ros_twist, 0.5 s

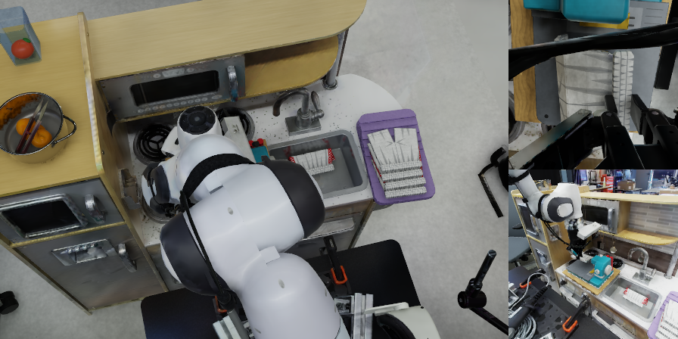R 556 127 149, 4 -1 -100, -99 -14 -4, 17. Camera -21 131 1462, 41 -8 -91, -19 -98 0

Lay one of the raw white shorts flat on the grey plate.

twist: {linear: {x: -0.045, y: -0.008, z: -0.074}, angular: {x: 0.00, y: 0.01, z: 0.00}}
gripper: {position: 0.000}
